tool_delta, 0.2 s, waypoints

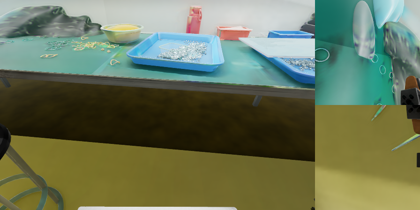R 771 919 164, -17 97 -17, -72 0 70, 12, tips -96 -83 140, -80 -92 139, -56 -107 136, -38 -90 41, -19 -109 33. L -651 -8 700, -5 81 58, -60 -49 63, 48, tips -95 74 149, -101 123 152, -77 141 150, -38 91 41, -19 109 34. Base. Camera 983, 0 59 81, 100 0 0

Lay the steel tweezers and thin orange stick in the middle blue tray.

R500500500500500500499t499500501i500500500m500501500r500500501l500500500 L500500500500500500499t499500500i500500500m500500500r500500501l500500500 B500500511
